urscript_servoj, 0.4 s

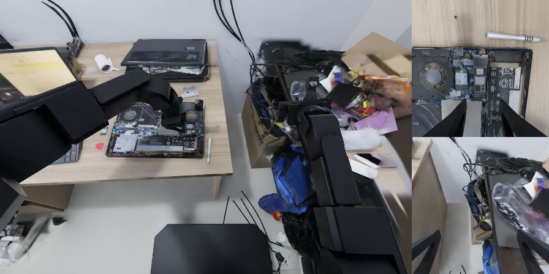R joints -7 9 0 -92 0 -1 40, 612 -277 157, 85 -11 -52, -3 -99 15, 99. L joints 51 -23 -70 58 35 -54 -46, 578 110 84, -1 -27 -96, -100 1 1, 40. Torso joints 25. Base. Camera 218 27 630, 50 0 -87, 0 -100 0
servoj([-0.1162, 0.1580, -0.0074, -1.5985, -0.0045, -0.0088, 0.6964]) # right
rq_move(2) # right
servoj([0.8916, -0.4068, -1.2225, 1.0129, 0.6184, -0.9457, -0.8102]) # left
rq_move(152) # left
set_torso([0.025])
set_base([0.000, 0.000, 0.0000])

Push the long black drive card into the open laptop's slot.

servoj([0.8956, -0.4068, -1.2197, 1.0134, 0.6241, -0.9488, -0.8118]) # left
rq_move(149) # left
set_base([0.000, 0.000, -0.0005])
